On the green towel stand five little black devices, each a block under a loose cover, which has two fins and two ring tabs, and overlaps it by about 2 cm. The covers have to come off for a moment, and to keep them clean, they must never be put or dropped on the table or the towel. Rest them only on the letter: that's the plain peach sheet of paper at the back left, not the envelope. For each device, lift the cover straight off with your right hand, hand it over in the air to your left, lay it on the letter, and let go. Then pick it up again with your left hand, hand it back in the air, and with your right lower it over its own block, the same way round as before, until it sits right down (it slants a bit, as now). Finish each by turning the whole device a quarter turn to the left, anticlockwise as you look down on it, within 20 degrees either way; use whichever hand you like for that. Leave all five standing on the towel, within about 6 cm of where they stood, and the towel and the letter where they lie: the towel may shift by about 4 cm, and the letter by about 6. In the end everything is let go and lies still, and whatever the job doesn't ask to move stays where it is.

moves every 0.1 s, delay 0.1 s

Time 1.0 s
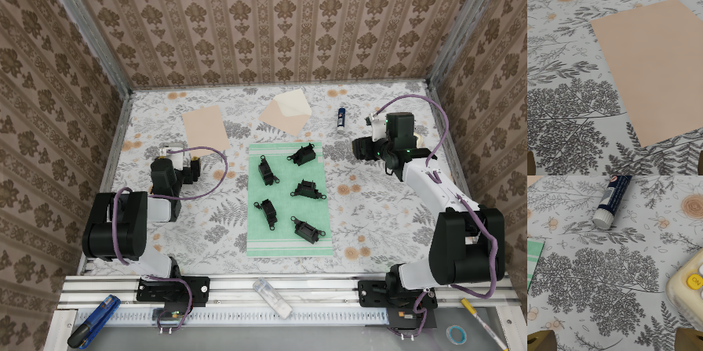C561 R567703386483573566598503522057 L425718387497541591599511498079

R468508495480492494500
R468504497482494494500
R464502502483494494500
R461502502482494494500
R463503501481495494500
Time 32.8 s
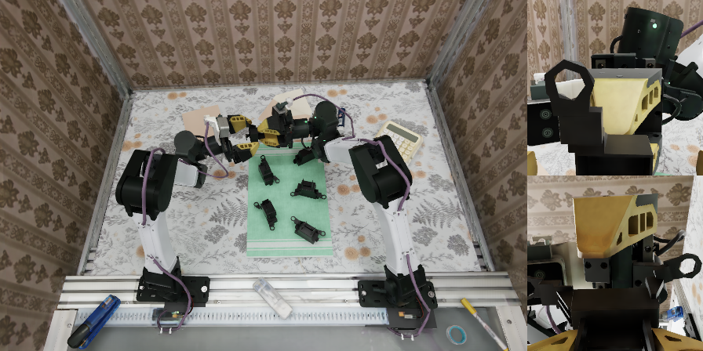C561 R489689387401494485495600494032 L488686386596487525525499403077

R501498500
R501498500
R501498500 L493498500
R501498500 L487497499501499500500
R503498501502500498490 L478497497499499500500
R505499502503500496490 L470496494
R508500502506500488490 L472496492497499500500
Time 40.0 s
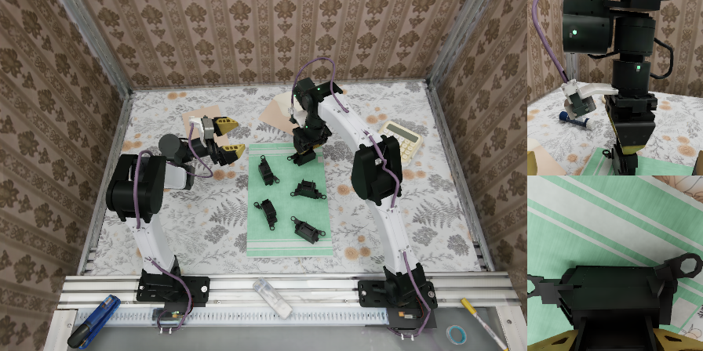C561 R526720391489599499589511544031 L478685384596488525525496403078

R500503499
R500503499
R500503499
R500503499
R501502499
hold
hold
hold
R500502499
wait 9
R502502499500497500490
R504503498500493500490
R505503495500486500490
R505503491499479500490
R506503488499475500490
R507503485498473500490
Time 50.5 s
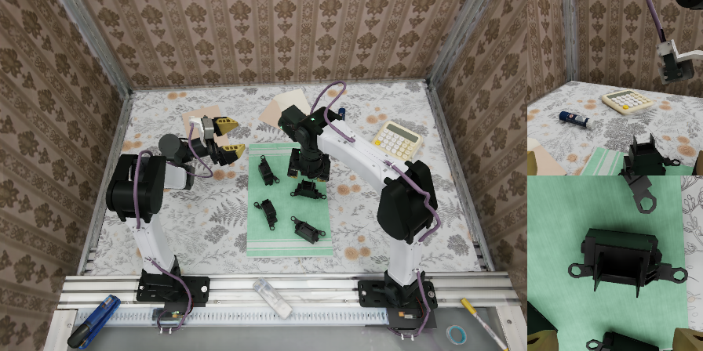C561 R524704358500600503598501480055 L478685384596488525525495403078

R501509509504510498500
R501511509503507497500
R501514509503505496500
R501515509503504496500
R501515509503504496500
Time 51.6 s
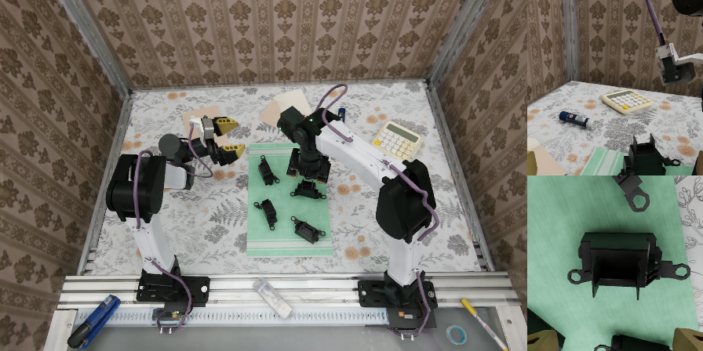C561 R524706358501600502596500472055 L478685384596488525525495403078

R500506506503501498500
R499502504
R499500502
hold
hold
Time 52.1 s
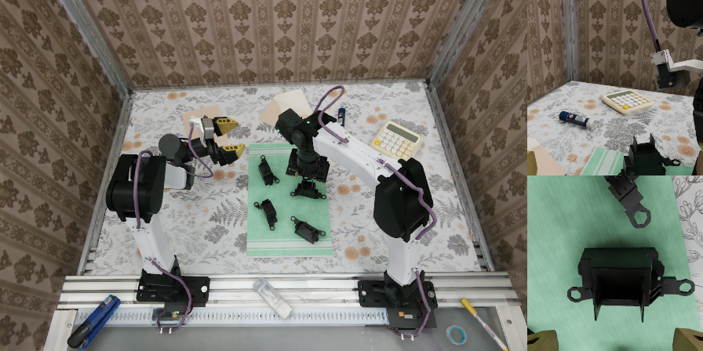C561 R524708360504600505596498470055 L478685384596488525525495403078

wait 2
R502507500498501499500
R504514500496501498500
R504514500496501498500
R504516501496501498500
R502514501497500498500
R501513501497500498500
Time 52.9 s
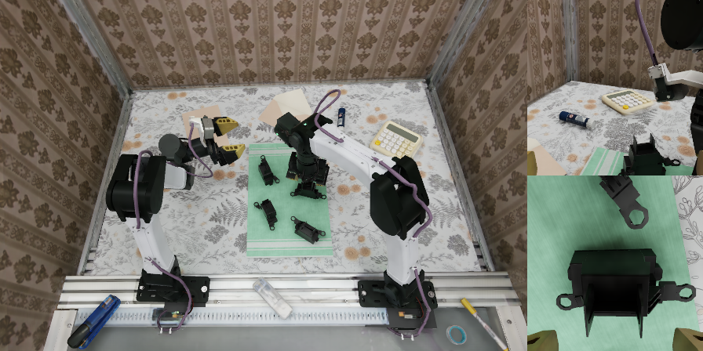C561 R525713359507600502595494471055 L478685384596488525525495403078

R502513501497500498500
R503512501497501498500
R503509501497501498500
R502508501
R502508501
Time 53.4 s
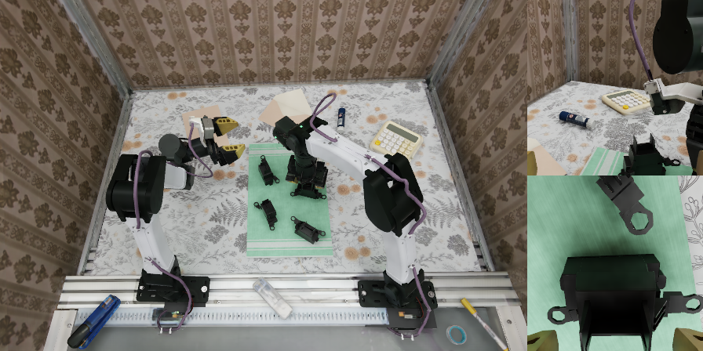C561 R525717359509600498595491471055 L478685384596488525525495403078

R501507501
R502505501
R502503501
R502502501
R502502501
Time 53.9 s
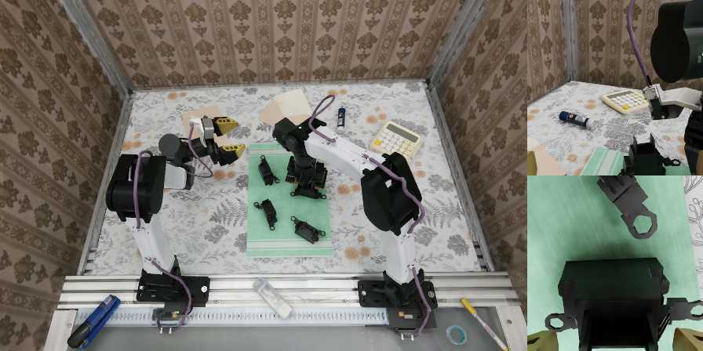C561 R525719359510600498595490471055 L478685384596488525525495403078

R502502500
R502502500
R502501500
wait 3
R501500500499500500460
R501500500499500500460
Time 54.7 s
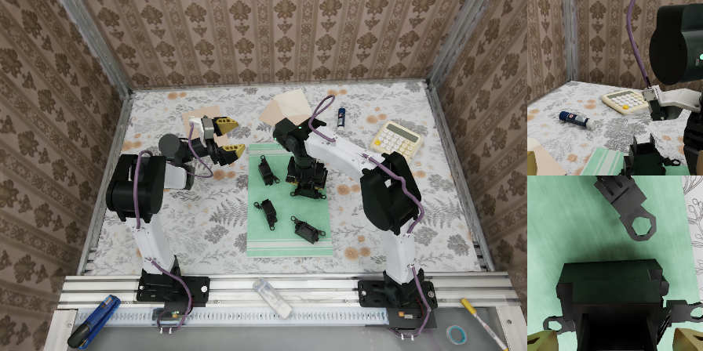C561 R525719359510599498595490470046 L478685384596488525525495403078

R500500500499500500465
R500500499499500500470
R500500499499500500470
R500499500499500500470
R499495500500500501490
R499492500501500501490
R499485501503499503490
R498478501505499504490
R498466501508499506490
R498455502511500509490
R498441501514500511490
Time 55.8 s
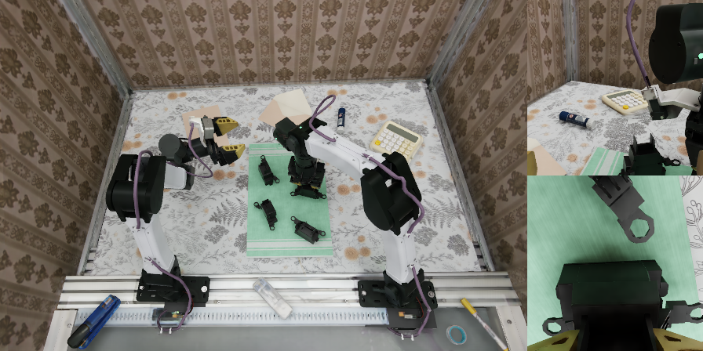C561 R525718360509600499595491470031 L478685384596488525525495403078

R499434500516499513490
R500446499513499510490
R500458498509498511490
R500469498505497512490
R497471499504495519490
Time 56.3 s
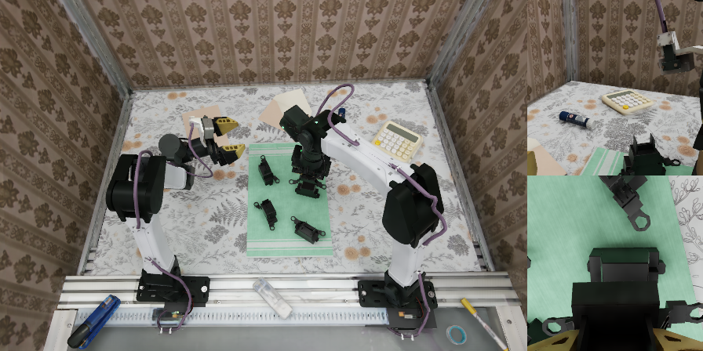C561 R525703360498599511595505469031 L478685384596488525525495403078

R494469500504492525490
R486468504506490530490
R476466509508488533490
R468468513508487535490
R462468516509487536490
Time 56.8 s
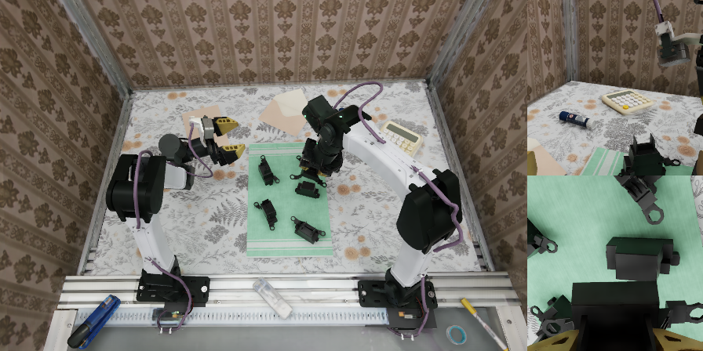C561 R526699361475597508592526470031 L478685384596488525525495403078

R459469519510487536490
R457469521510487536490
R455472523510487536490 L500501500
R455477525509487536490
R456482525509487535490 L500503500499501500500
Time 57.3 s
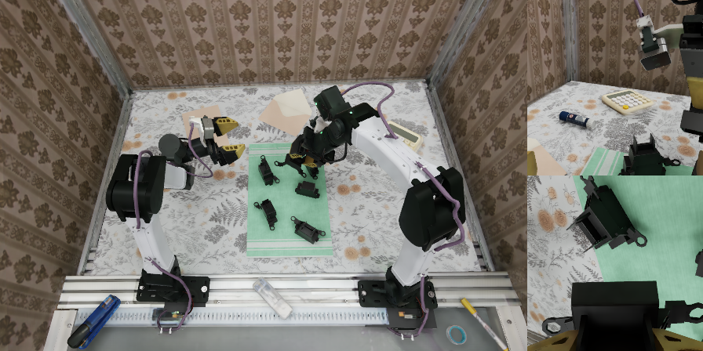C561 R516695368442581507578558477031 L478685384596488525525495403078

R457482524509487536490 L500504500
R457478524510487536490 L500506500499502501500
R457475524510487537490 L500507501500503501500
R459473524510488537490 L501508501500505502500
R461473522509488537490 L501510502501506502500
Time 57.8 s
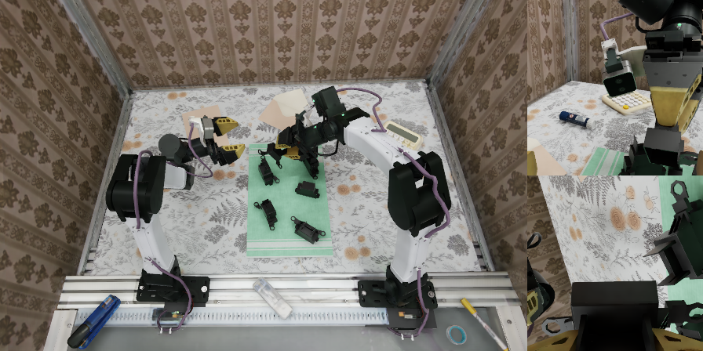C561 R503697378417556502555582484031 L478685384596488525525495403078

R466471519509488537490 L502511502501507503500
R470469516510488537490 L502511502502507503500
R476468510511488537490 L502509500502508503500
R481466506512488537490 L502509501502508503500
R488464501513488533490 L505509500502507503500
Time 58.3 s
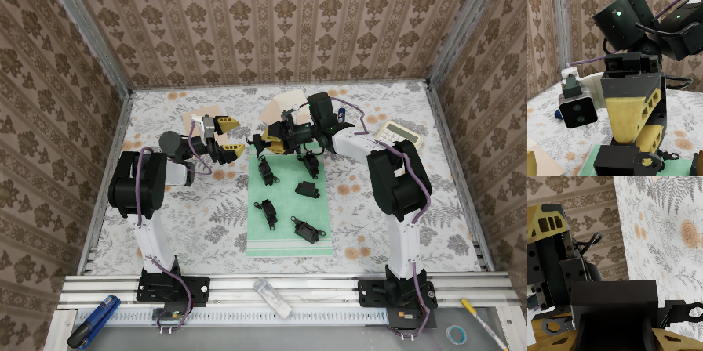C561 R492698386403523497523596484031 L479686385597490520520497402078

R492462497514489530490 L508508499502507503500
R496465493513490524490 L513508500501506503500
R500468489513492517490 L516509501500505502500
R502471488512494512490 L517510501499505502500
R502471488512495508490 L517510501499504502500
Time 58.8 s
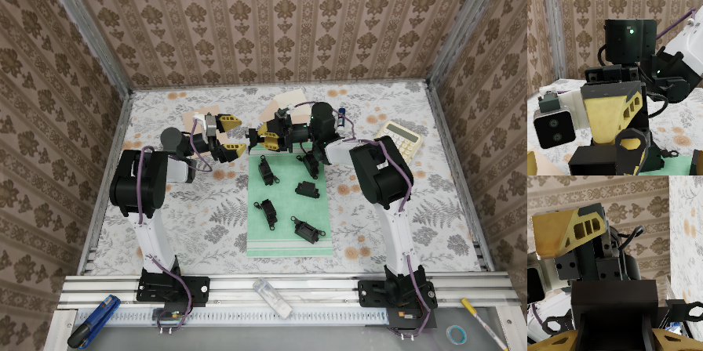C561 R488696388400499492500599486031 L481686385598491517517500401078

R502477490512496506490 L514510503
R501482492510497504490 L513510504
R501484493510497504490 L513508505
R501486494508498503490 L511507505
R501488495507499503490 L511507505
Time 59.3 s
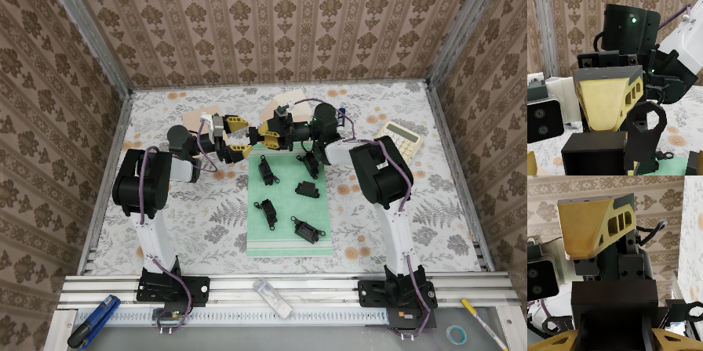C561 R489692387401496489497599491031 L485687385599492514514499401078

R500490497505500502490 L510507505
R500492498504500501490 L509507505
R500494499 L507507505
R500495499 L506507504
R500495499 L505507504
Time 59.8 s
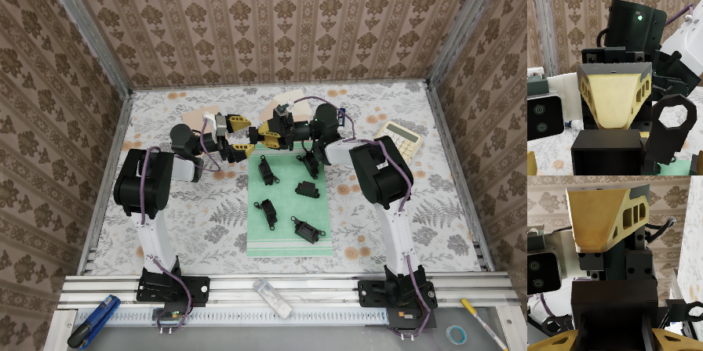C561 R489691386401495487495600494031 L486687385599492515515499401078

R500495499 L505507503
R500495499 L505507503
R500495499 L505507503
R500496500 L503505502
L501503501
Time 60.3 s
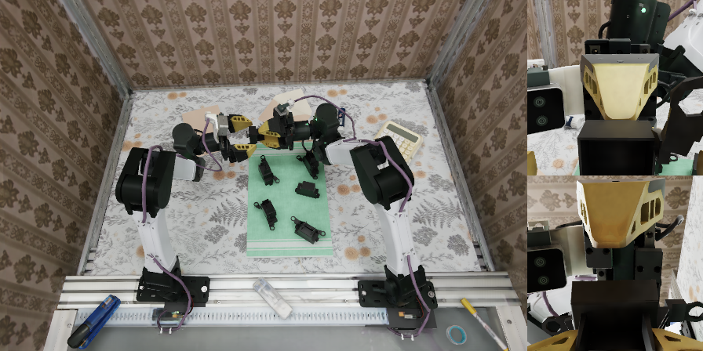C561 R489689386401494487495600497031 L487688386599493514514499401078

hold
R499502501
R499502501
hold
hold
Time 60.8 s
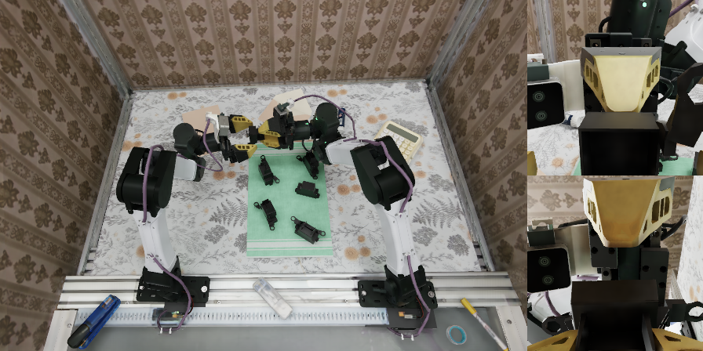C561 R489689386401495487495600497031 L487689386599493514514499401078

hold
hold
L500499500501500500460
L500499500501500500460
L500499500501500500460
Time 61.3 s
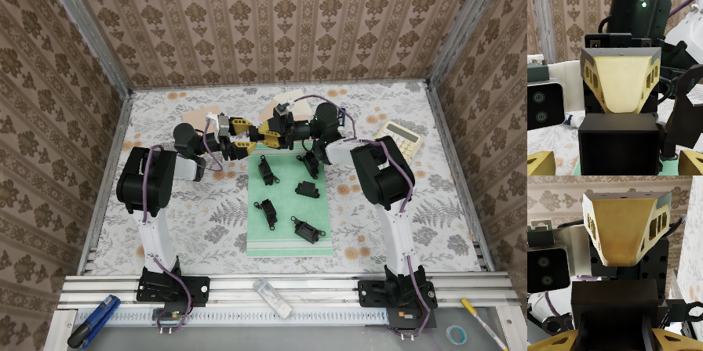C561 R489689386401495487495600496031 L487689386599493514514499401049

L500500500500500500461
L500500500500500500470
L500500500500500500470
L500500500500500500470
R500500499500500500540
R500500500500500500540
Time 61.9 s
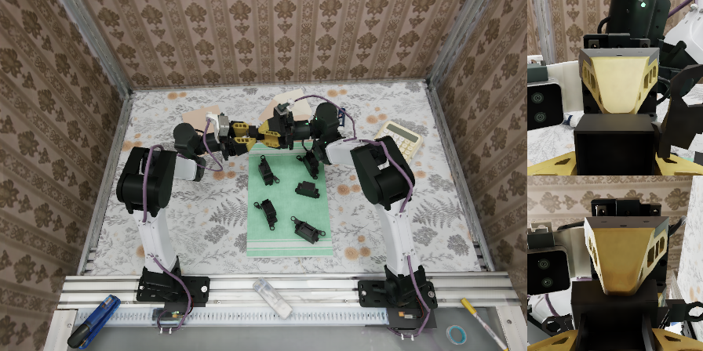C561 R489689386401495488495600496035 L488689386599493514514499401031

R500500500500500500540
R500500500500500500510
hold
hold
hold
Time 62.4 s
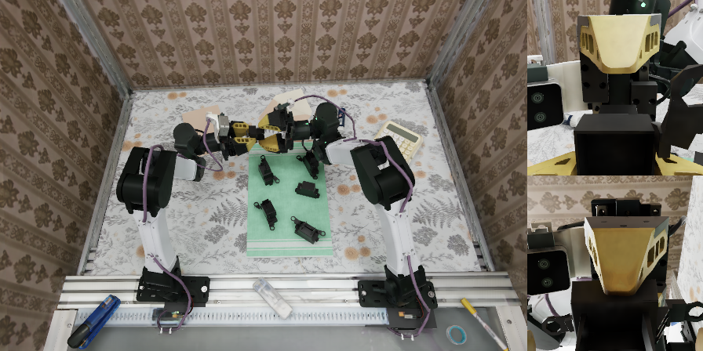C561 R489689386401495488495600496077 L488689386599493514514499401031

hold
L493499500
L486499500500499500490
L476498499499499502490
L467498497499499504490
L464498498495499511490
L466496498493499517490
L469493500492499522490
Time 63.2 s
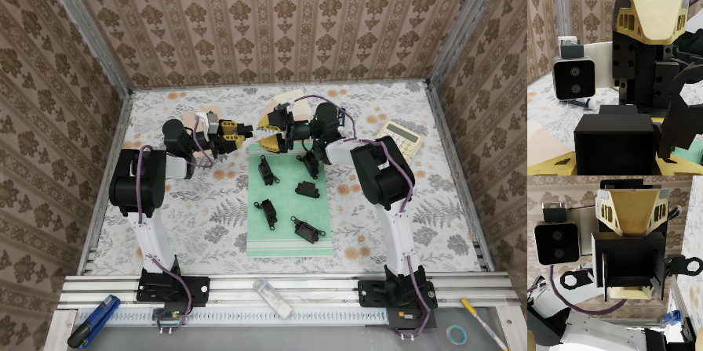C561 R489689386401495488495600496077 L478690390598499520520497402030

L469497506490499525490
L464508508484498528490
L457510508481496531490
L452509509480495534490
L450512507477494536490
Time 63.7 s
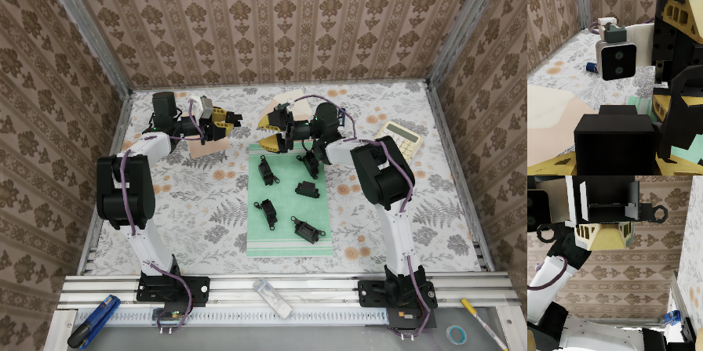C561 R489689386401495488495600496077 L470686399595519525526501403030

L449523505474494537490
L450529500472494536490
L456535495472495534490
L464538489473496530490
L473543487474495526490
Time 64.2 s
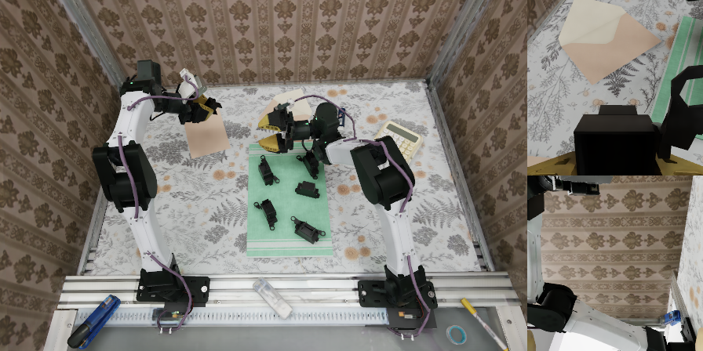C561 R489689386401495488495600496077 L453689411575559530536501407030

L476544489477494524490
L479543491480494524490
L484541493482494524490
L490539494484493523490
L492539492484492523490
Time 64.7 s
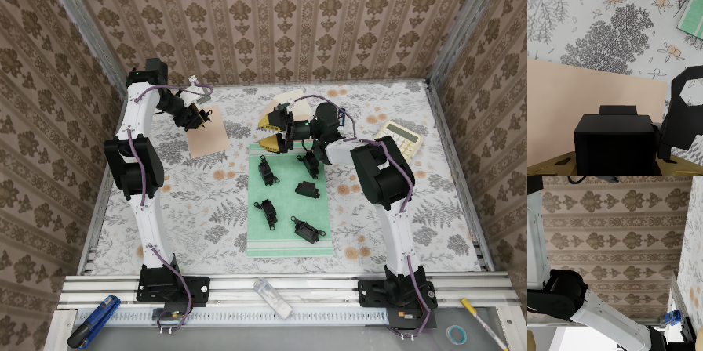C561 R489689386401495488495600496077 L443705413547586520543497410030

L493538491484490523490
L494534491485490523490
L495524490488491517490
L495520489489491514490
L495516489490491513490
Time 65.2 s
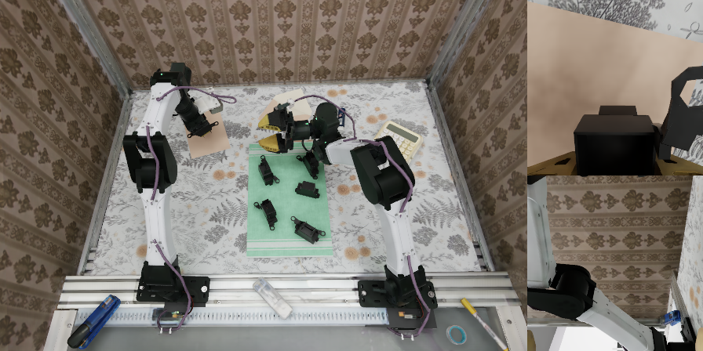C561 R489689386401495488495600496077 L442717413520597511549500413030

L495515490491492511490
L498516489491494507490
L500515487492495504490
L500513489494496501490
L500510489495496500490
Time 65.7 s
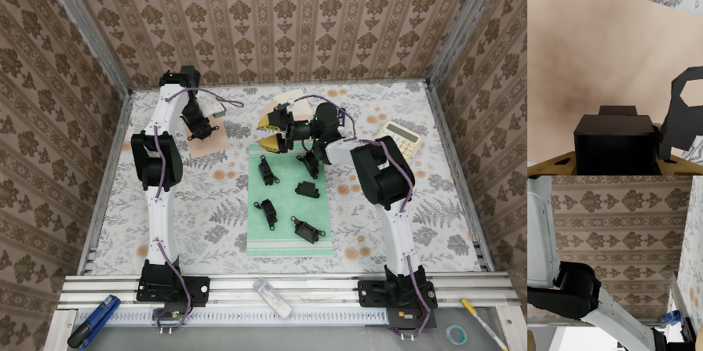C561 R489689386401495488495600496077 L440722413507599508553503415030

L502513489494497499490
L503513491495497499490
L503511493496497499490
L503512492496497499490
L503512492496497498490
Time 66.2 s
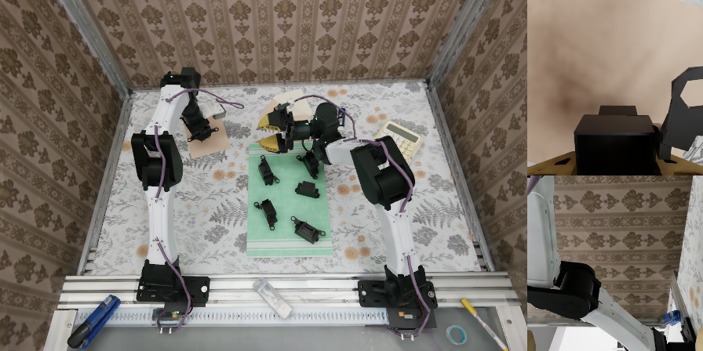C561 R489689386401495488495600496077 L440723412506600506553502415030

L503510491496497498490
L504507493496497498490
L504506493497497498490
L504505493497497498490
L504505493497498498490
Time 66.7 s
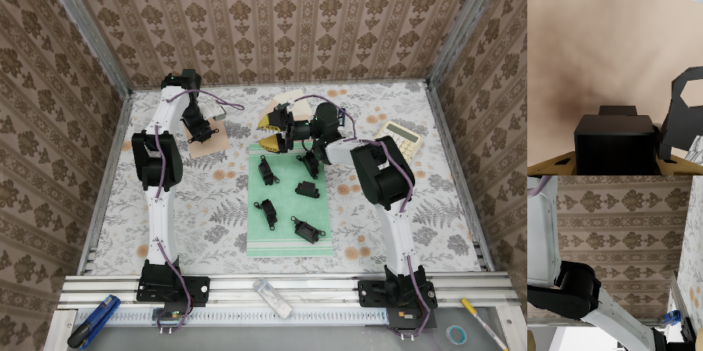C561 R489689386401495488495600496077 L440725412506600506554502416030

L504501495
L504499497
L503498498
L503497499
L503497499
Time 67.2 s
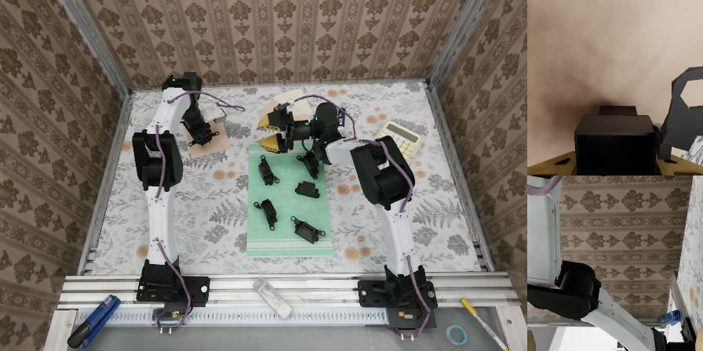C561 R489689386401495488495600496077 L440727410506600503556499417030

L502497499
L502497499
L502497499
L502497499
L502497499
L502498499
L501497500
L501497500
L500498500
L499498500
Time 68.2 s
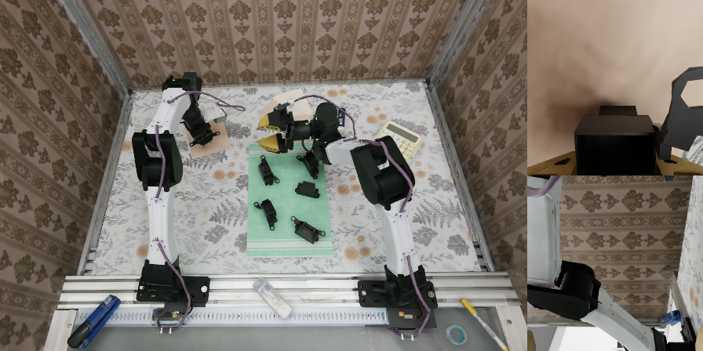C561 R489689386401495488495600496077 L441727410508600503556498417030

L498498500
L497498500
L497498500
L496498500
L496498500500500503530
L496498500500500503530
L496498500500500502526
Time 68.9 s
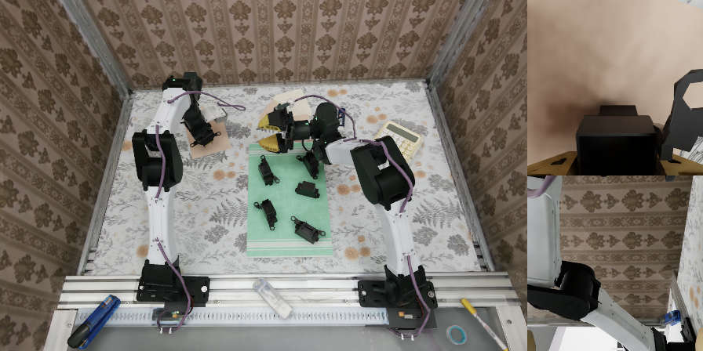C561 R489689386401495488495600496077 L441727410509600503556497417046

L497498501
L498498502
L499498502
L499498502
L500499502
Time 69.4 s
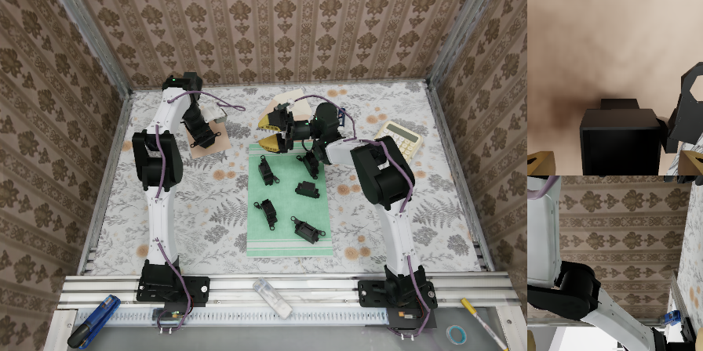C561 R489689386401495488495600496077 L441727410507600502556498417059

hold
hold
hold
hold
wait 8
L500501500500500500460
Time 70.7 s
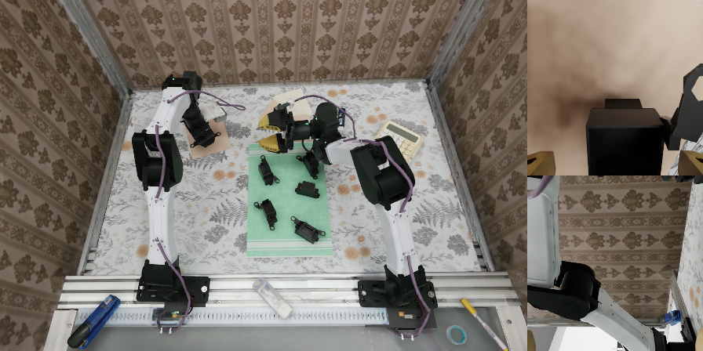C561 R489689386401495488495600496077 L441726410507600503556499417059

L500502500500500500460
L500501500500500500460
L500501500500500500470
L500501500500500500470
L500501500500500500470
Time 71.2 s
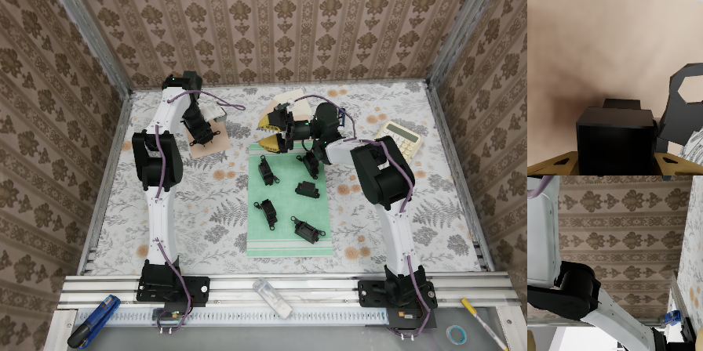C561 R489689386401495488495600496077 L441726410507600503556499417031

L498496500
L497491500500500498490
L498477500503501492490
L500464500506503485490
L502451499508505478490
L504438498511506474490
L510434495512507472490
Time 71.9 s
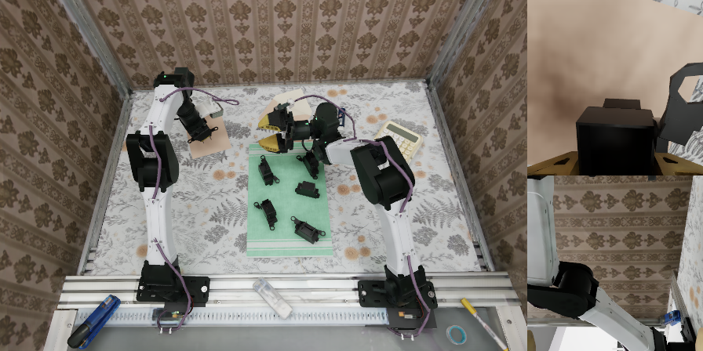C561 R489689386401495488495600496077 L440719411519598506554495416031

L518434493512508471490
L525439489512509470490
L528444486512510469490
L530452482512509469490
L531458481512509469490
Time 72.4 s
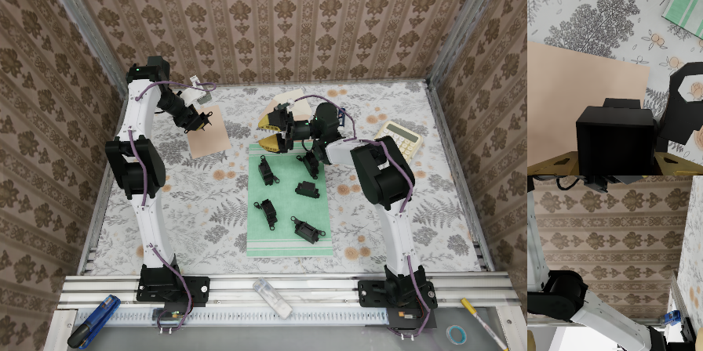C561 R489689386401495488495600496077 L444700407548586515546490412031

L532465484514508469490
L533468488516508468490
L533472488517508468490
L533474490519508468490
L532476490520508468490
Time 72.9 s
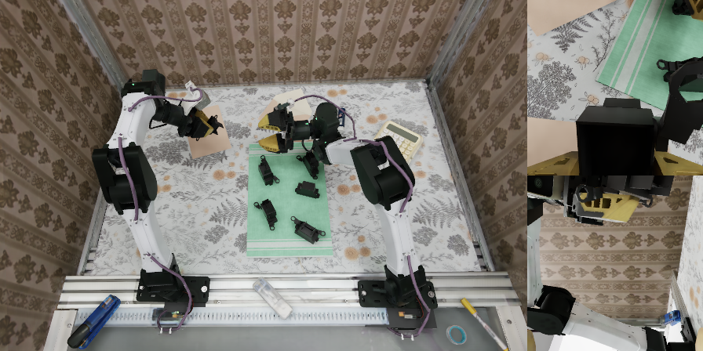C561 R489689386401495488495600496077 L455693397575564516535483408031

L531476490520507468490
L531475490520507468490
L530473489519507467490
L531471488519508467490
L531469486520509467490
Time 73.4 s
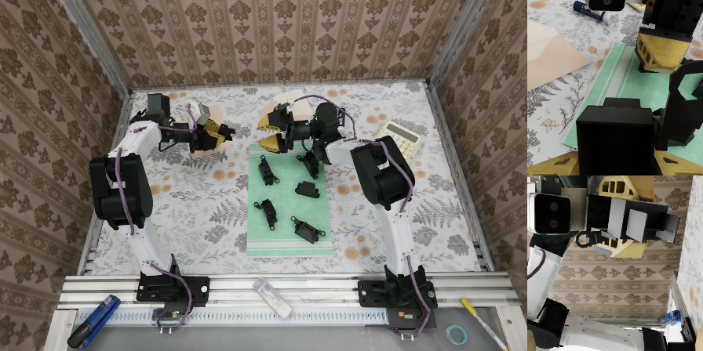C561 R489689386401495488495600496077 L465694390592534520526485405031

L528467487520509470490
L527467484520509471490
L530471481518509476490
L535478477515509480490
L537489476511509484490
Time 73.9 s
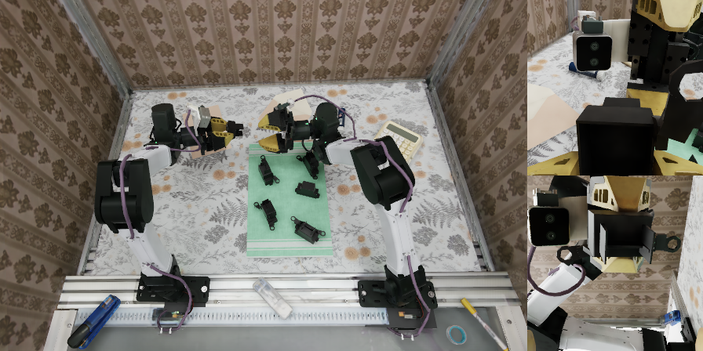C561 R489689386401495488495600496077 L471689391597510522523493403031

L536496478508508488490
L530496482506506491490
L520494490506502494490
L510495498505499496490
L507501502503498498490
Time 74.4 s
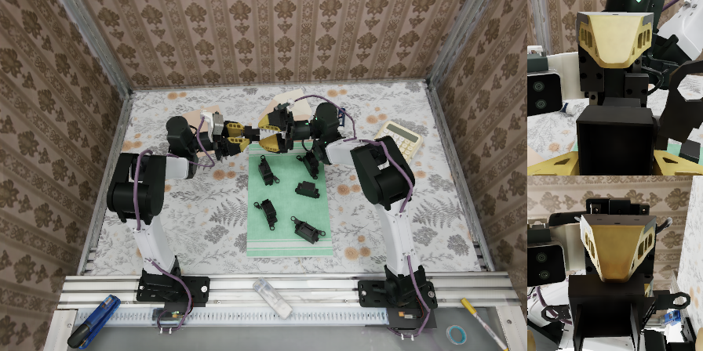C561 R489689386401495488495600496077 L483687385599498512512497401031

L507506503
L509508503
L507508503
L506508504
L503507505500497499490
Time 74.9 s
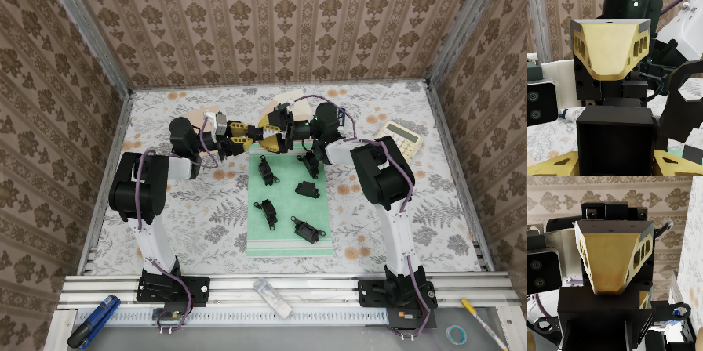C561 R489689386401495488495600496077 L486687385599497512512498401031

L502506505
L501506504
L501505503
L501505503
L501505503
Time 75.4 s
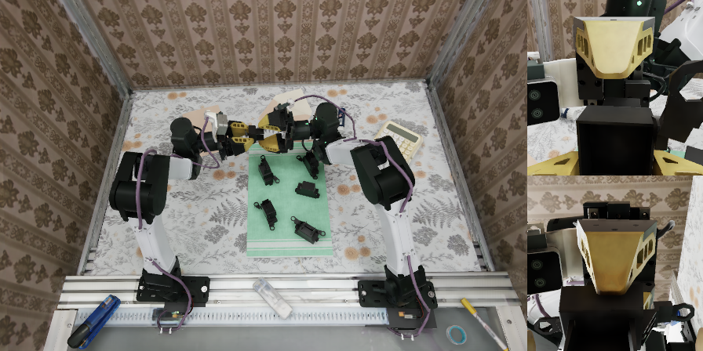C561 R489689386401495488495600496077 L486688385599497513513497401031

L501504502
L501502501
hold
hold
L499502499
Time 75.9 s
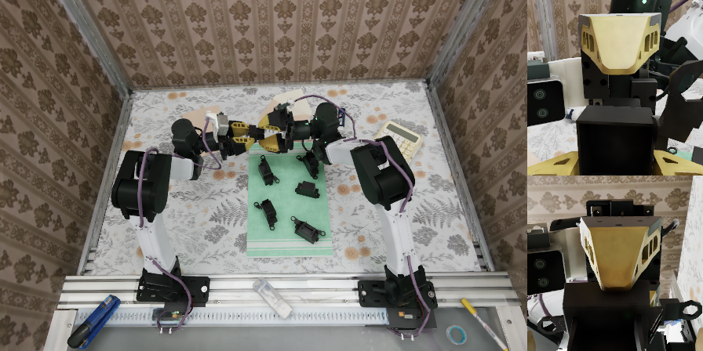C561 R489689386401495488495600496077 L487688386599496515515499401031

L499503499
L500503499
L500502500
hold
hold
